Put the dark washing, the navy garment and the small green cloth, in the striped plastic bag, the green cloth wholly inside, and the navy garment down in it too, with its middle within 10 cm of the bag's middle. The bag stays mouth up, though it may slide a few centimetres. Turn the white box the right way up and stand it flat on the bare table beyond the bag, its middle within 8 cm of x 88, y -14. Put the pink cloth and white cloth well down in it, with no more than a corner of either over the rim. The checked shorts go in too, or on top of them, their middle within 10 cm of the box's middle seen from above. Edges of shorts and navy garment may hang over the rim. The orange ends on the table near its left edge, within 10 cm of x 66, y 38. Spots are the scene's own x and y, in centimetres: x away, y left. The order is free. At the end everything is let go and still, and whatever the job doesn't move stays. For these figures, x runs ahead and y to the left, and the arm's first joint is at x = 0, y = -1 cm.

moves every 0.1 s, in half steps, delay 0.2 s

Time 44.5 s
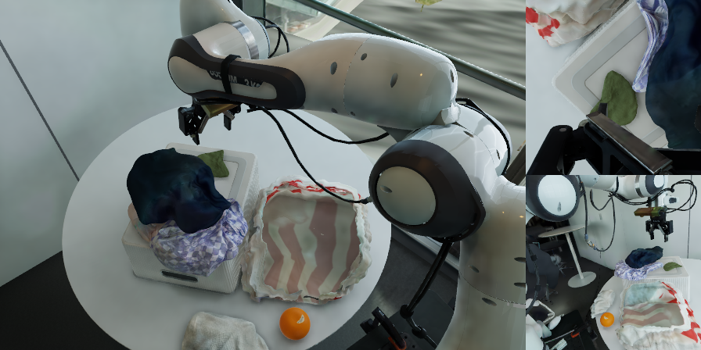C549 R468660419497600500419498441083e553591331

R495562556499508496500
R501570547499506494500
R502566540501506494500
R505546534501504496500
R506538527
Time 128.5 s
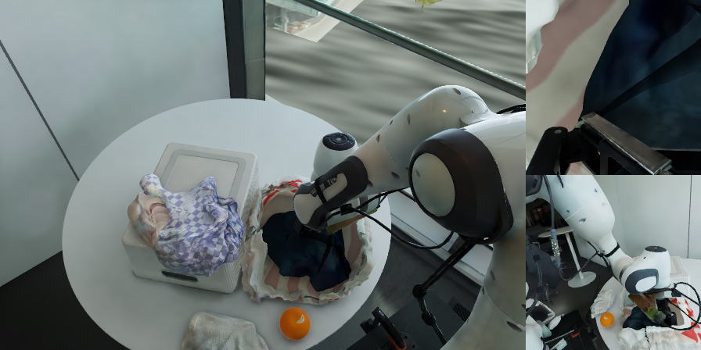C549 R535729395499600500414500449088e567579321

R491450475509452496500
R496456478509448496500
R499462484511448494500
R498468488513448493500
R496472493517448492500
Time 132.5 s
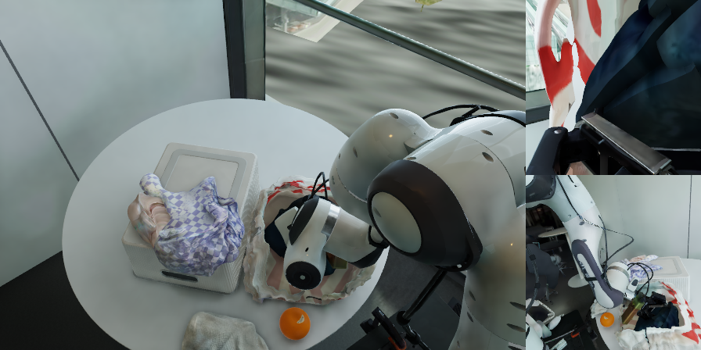C549 R532723406516555582488583446088e553581317

R496498503
R496500503
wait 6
R498506502
R498514502502500500500
R500520502504500499500
R498526502
R500532502506500499500
R498536502508500498500
R498540500508500498500
R498546500508500498500
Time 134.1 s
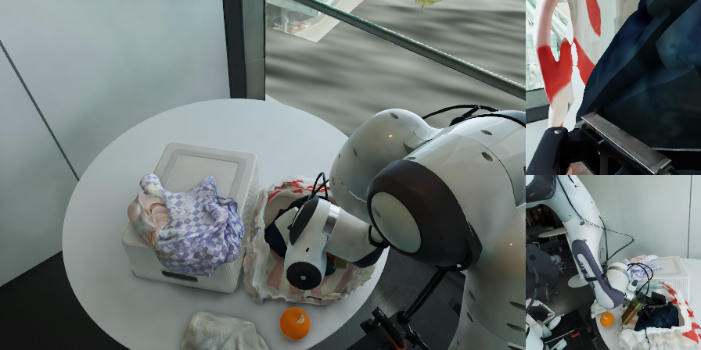C549 R532723406516555582489583446088e553581317

R500550498506502499500
R501556496
R501562496504502499500
R503568493
R503568493
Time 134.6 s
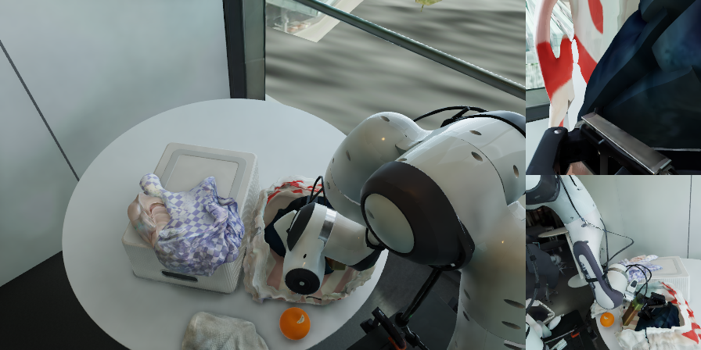C549 R531724406516552584489586450088e551582318

R505572493502502498500
R504578491
R504578491
R506578491
R506576491
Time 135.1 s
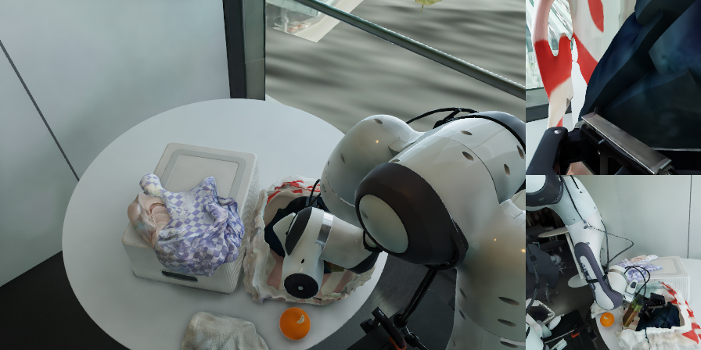C549 R531724407516549586490587452088e550583319

R506576491
R506576489
R506576489
R506576489
R506576489
R506576489
R506576489
R506576489
R506576489
R506576489
R506576489
R506576489
R506576489
R506576489
R506576489
R506576489
R506576489
R506574489
R506574489
R506576489
R506574489
R506574489
R506574489
R506574489
R506574489
R506574489
R506574489
R506574489
R506574489
R506574489
R506574489
R506574489
R506574489
R506574489
R506574489
R506574489
R506574489
R506574489
R505574487
R505574487
R505574487
R505574487
R505574487
R505574487
R505574487
R505574487
R505574487
R505568485504502497500
R505562483509502496500
R506556478515502495500
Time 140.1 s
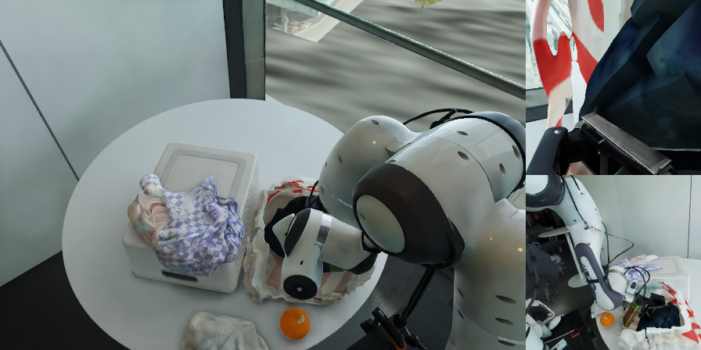C549 R531724407516548586490588453088e549584319

R507552474517502494500
R506548472518502496500
R508546472518502496500
R510542469518504496500
R512540469520504496500
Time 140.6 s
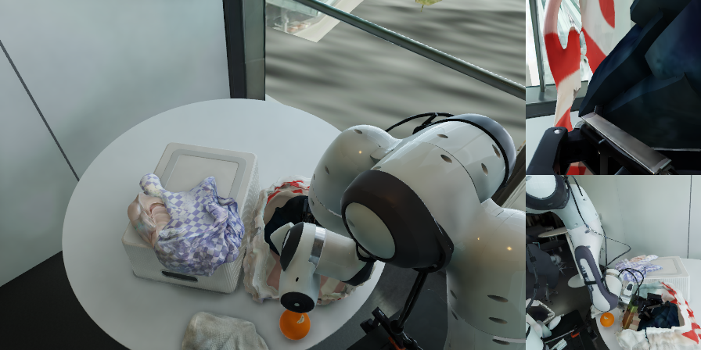C549 R530723407516537591492593464088e546586319

R512536469519506494500
R514534469519506494500
R513538473513504495500
R513540475506504499500
R514544479
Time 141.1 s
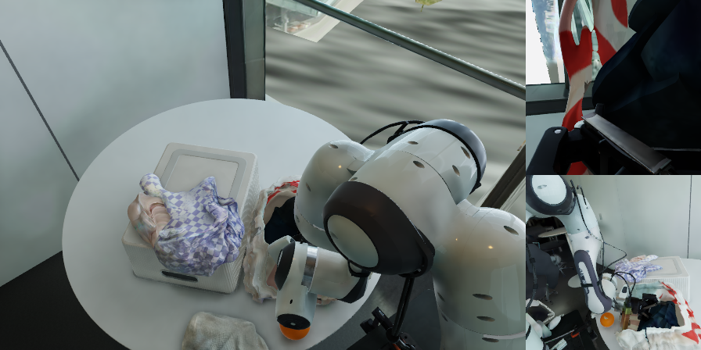C549 R529721405517524596495597477088e541589320

R516546480
R516546480
R516546480
R516546480
R514546481
R514546481
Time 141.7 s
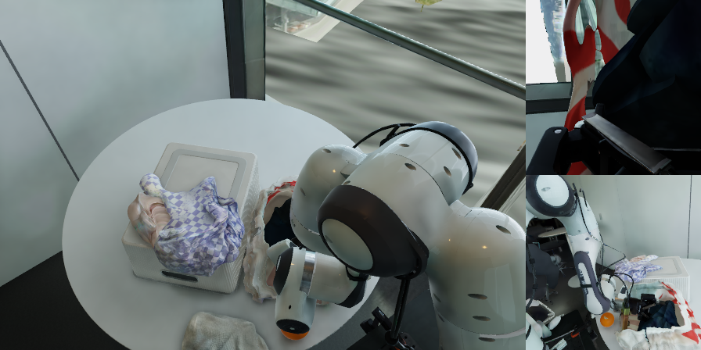C549 R529720404517521596496598479088e539590320

R514546481
R514548481498504500490
R514550479498504500490
R514552479498504500483
R515550483500504500491
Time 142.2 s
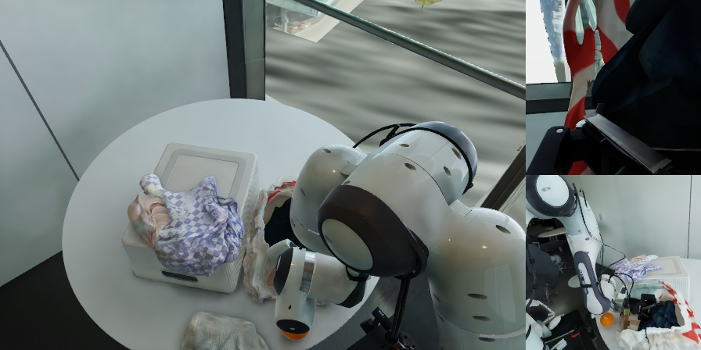C549 R529721404517521596495598479082e539590320

R515552483498504500483
R513548485500504500491
R513550483498504500483
R511550485500504500490
R511552485500504500481
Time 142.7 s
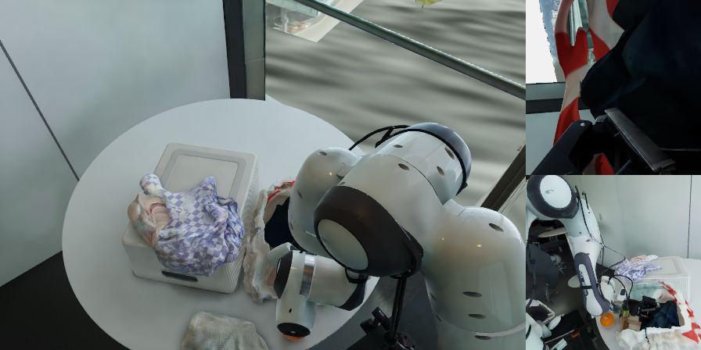C549 R529723403517522596495598479060e538591320

R511554485500504500482
R511556483498504500474
R511558483498504500474
R511558483498504500474
R511558483
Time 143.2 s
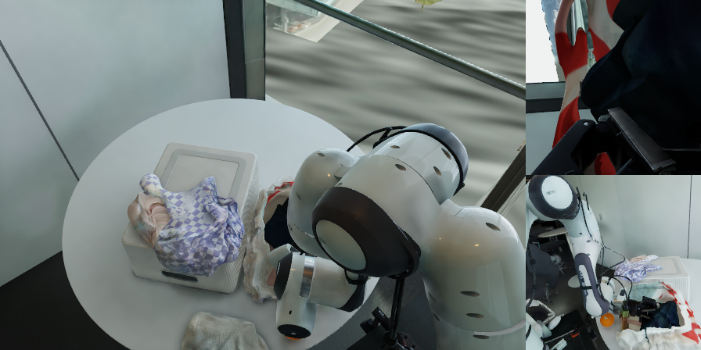C549 R529723403517521596496598480056e538591321

R511558483496504501490
R511558485496506501490
R511558485496506501490
R511558485496504501490
R511560485496504501490
R511558485
R511558485
R511558485
R512544489494504501514
R513530493492504502511
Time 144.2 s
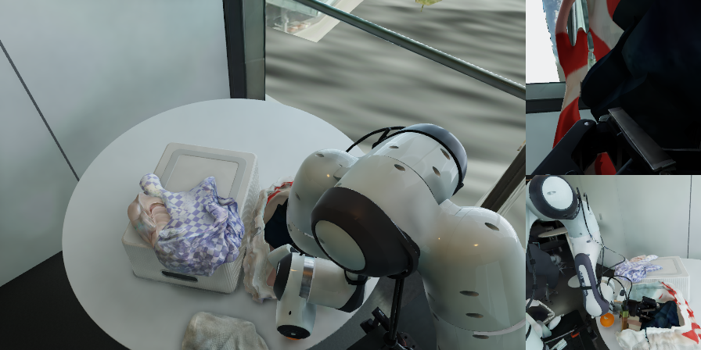C549 R529723403517520596496598480055e537592321

R513532495490504502522
R513536493488504502515
R512542491486504501522
R512546489484502501517
R509558482484502499509
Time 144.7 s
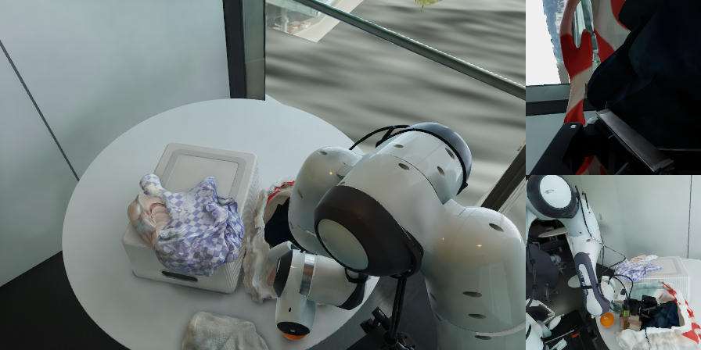C549 R530721404518520596494598481075e538591320

R507572474482500500500
R505576473485500497500
R504582471485498497500
R504590471485498497500
R504596469485498499500
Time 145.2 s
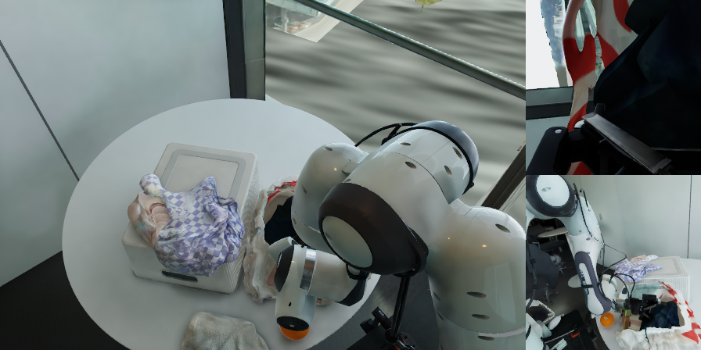C549 R530720406519521596493598480088e539590320

R503602467485498499500
R503608467485500499500
R503614465485500499500
R503620463485500499500
R504626462485500499500
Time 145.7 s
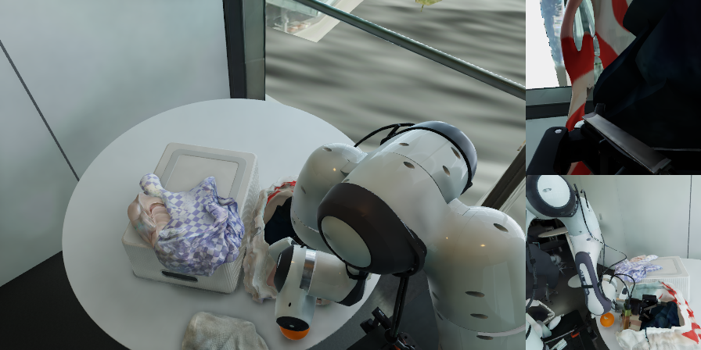C549 R530721406519521596493598480088e539590321

R504632462485500499500
R504634462484500499500
R504640460484500499500
R506640462482500502500
R506640462482500502500
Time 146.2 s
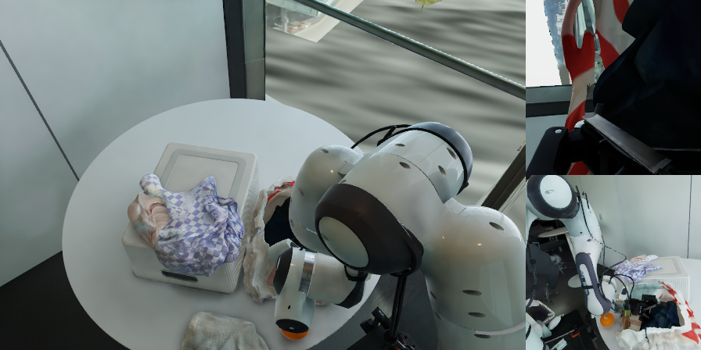C549 R530721405519520596495598481088e539591321

R506640462482500502500
R506640462482500502500
R506640462482502502500
R506640462482502502500
R506642462482502502500
R500500500500500500500
hold
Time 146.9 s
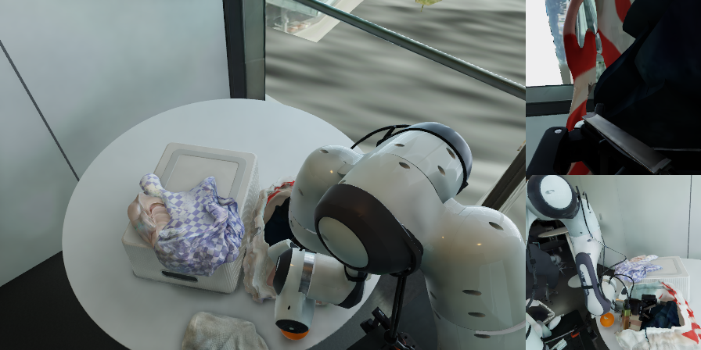C549 R529721405518519596495598482088e538591321

R500498500
R502502498
R504504497
R504506497
R503506495
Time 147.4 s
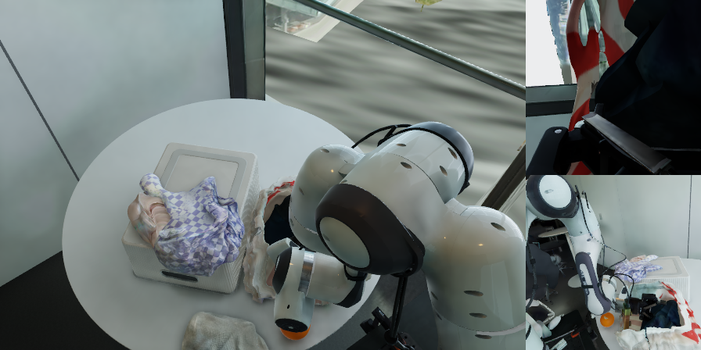C549 R529720406518518597494598482088e539590321

R504506497
R504506497
R501496485485500499500
R499488474475502499500
R496486460471502500500
R496480452476502501500
R498478451482502502500
R501480463490502502500
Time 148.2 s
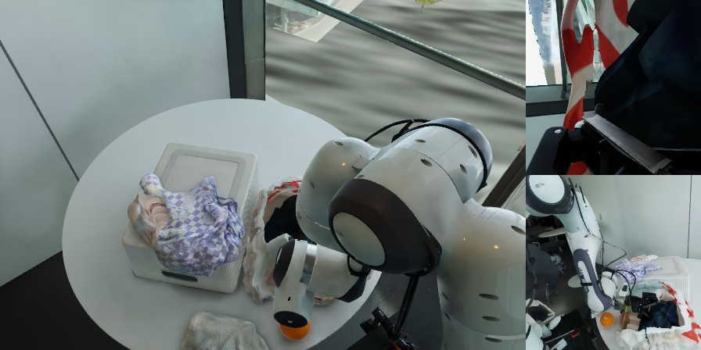C549 R528720403518530594495596471088e543587318

R502482469492504502500
R503484473494504501500
R501486475494504501500
R499484476496504501500
R499484476496504503500
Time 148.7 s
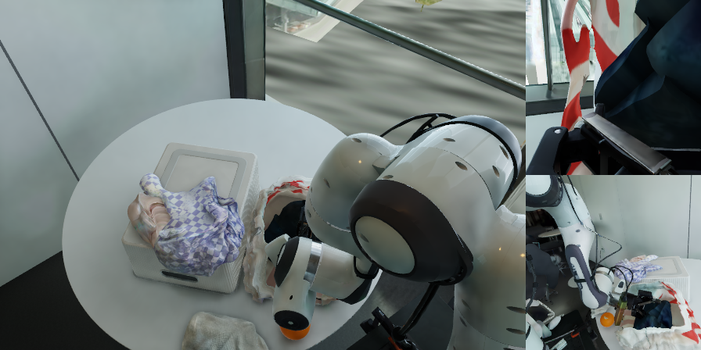C549 R527719398518535592494594465088e547583315

R499484478496504503500
R503484483
R503484487
R502486491
R503486493
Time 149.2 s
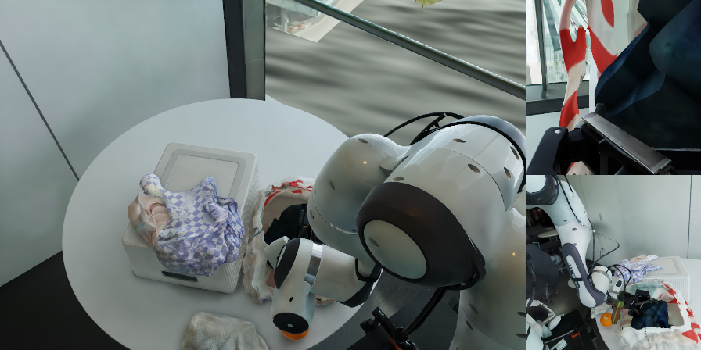C549 R527719395518538591494593463088e548581313

R503486495
R503486495
R501488496
R502490498
R500494498
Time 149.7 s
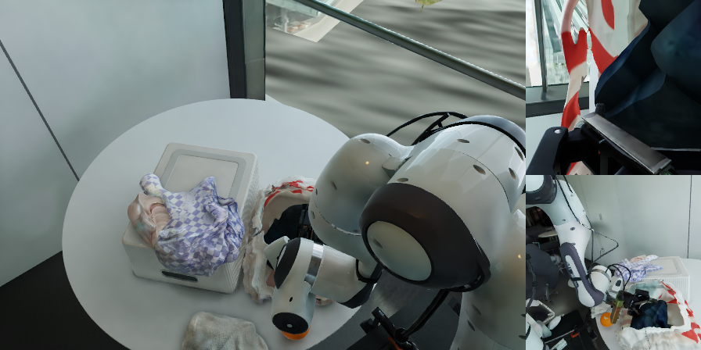C549 R527718395518538591493592463088e548580312

hold
hold
hold
hold
R502492502485496497500
